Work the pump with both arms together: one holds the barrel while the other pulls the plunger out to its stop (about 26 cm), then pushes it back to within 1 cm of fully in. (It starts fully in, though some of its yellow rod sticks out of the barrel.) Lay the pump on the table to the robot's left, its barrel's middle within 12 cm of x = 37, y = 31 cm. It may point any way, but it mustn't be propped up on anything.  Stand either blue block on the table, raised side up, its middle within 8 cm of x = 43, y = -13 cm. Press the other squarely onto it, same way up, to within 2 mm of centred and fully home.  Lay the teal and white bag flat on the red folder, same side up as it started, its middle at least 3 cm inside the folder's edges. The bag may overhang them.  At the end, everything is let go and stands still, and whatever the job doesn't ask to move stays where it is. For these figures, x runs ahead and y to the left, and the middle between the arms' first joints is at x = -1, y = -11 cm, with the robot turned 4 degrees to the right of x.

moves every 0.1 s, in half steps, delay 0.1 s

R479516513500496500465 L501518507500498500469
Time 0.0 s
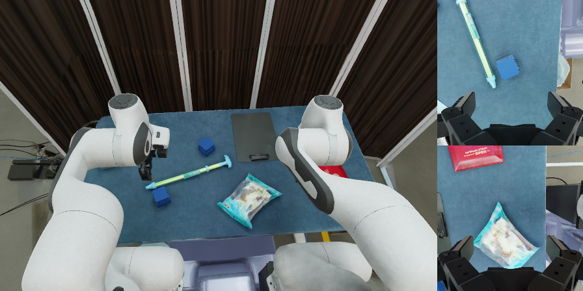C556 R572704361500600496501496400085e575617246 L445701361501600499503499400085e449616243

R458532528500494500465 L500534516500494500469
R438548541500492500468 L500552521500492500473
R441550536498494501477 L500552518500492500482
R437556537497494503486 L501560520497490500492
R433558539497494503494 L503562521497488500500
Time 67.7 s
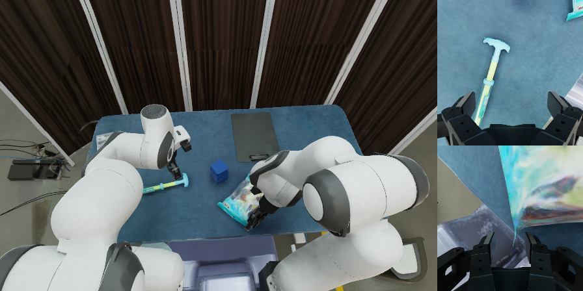C556 R537765329454579460565561546035e569611300 L458721370500600499555500416085e448610260

R498512501
R498508501
R501506502
hold
hold
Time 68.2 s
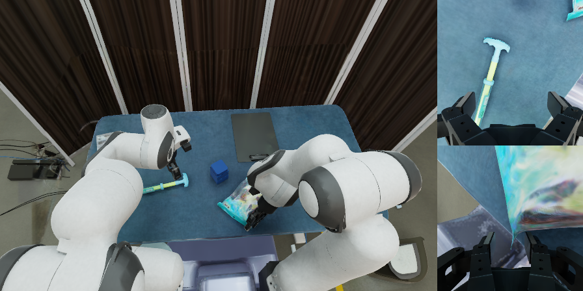C556 R537767330456580459566560546035e568611302 L458721370500600499555500416085e448610260

hold
hold
R499496498
R499496498
R499496498
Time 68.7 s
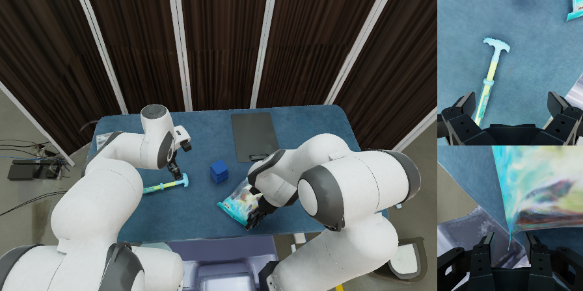C556 R537767330455580460566560546035e568611303 L458721370500600499555500416085e448610260

R499496498
R499496498
R499496498
R499496498
R499496498
R499496498
R499496498
R500498497
R499498496
R500500494
R500500494
R500500494498498501464
R500498497498498501464
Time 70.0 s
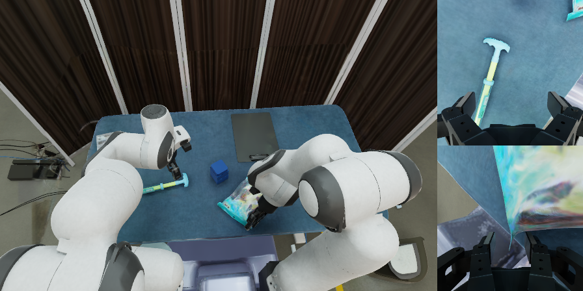C556 R537767330455580460566560546034e568611302 L458721370500600499555500416085e448610260

R499498498498498501467
R500500500500500500476
R500500500500500500485
R500500500500500500492
R500500500500500500494
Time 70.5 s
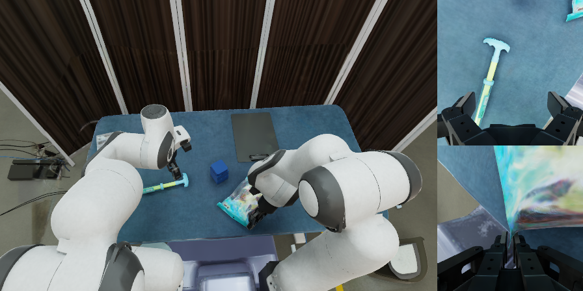C556 R537767330455580459565560546006e568611302 L458721370500600499555500416085e448610260

R500500500500500500494
R500500500500500500495
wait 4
R504454502
R507406502
R535400512
R561408521
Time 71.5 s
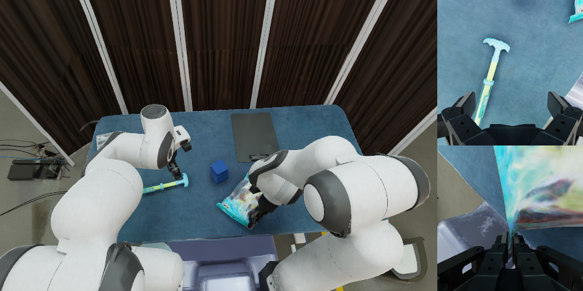C556 R537762330456579457564561547004e571610298 L458721370500600499555500416085e448610260

R581430523504506499496
R595460521502506499496
R601482521
R603494524
R579498521
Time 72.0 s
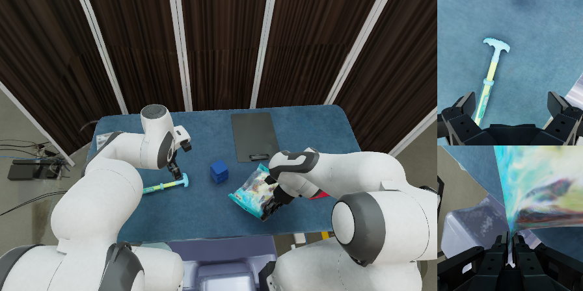C556 R551751334454579460564561546004e579609283 L458721370500600499555500416085e448610260

R582500527
R589502532
R602504535497496497496
R587506530496496495496
R590508530496496495496
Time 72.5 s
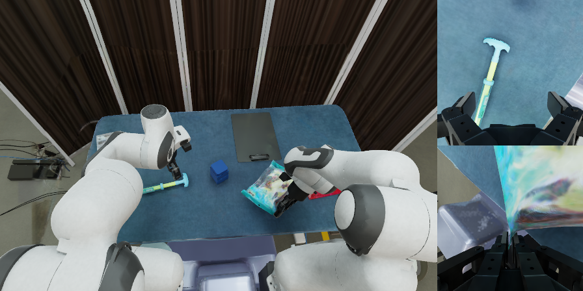C556 R564750337453580462565560546004e581609285 L458721370500600499555500416085e448610260

R596508531496496495496
R605508533495496497496
R590508528495496497496
R593508528495496497496
R599508528495494497496
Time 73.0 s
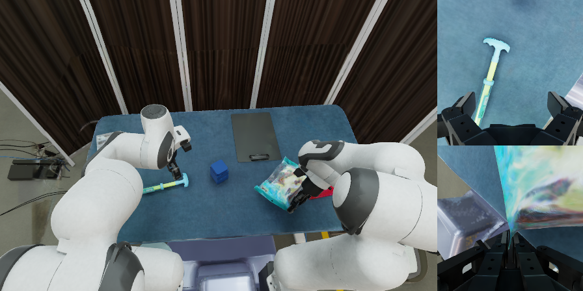C556 R577750342453580462565560546004e582609291 L458721370500600499555500416085e448610260

R608508530495494497496
R592508526495496497496
R595510526495496497496
R599510525495494497496
R610510529495494497496
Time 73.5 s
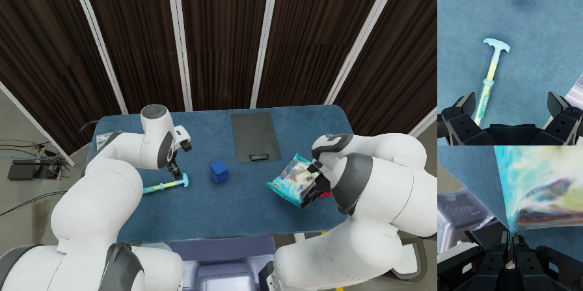C556 R591750346453580463565560546004e583611298 L458721370500600499555500416085e448610260

R592508523495494497496
R596510525492494497496
R599510525492494497496
R607510529492494497496
R592510523493494498496
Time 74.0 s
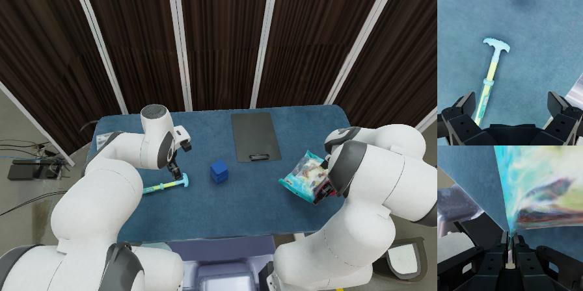C556 R605750350453580463565560546004e585613306 L458721370500600499555500416085e448610260

R595518524493494498496
R598524524493494498496
R600528527493494498496
R585526521493496498496
R563540517494496500496
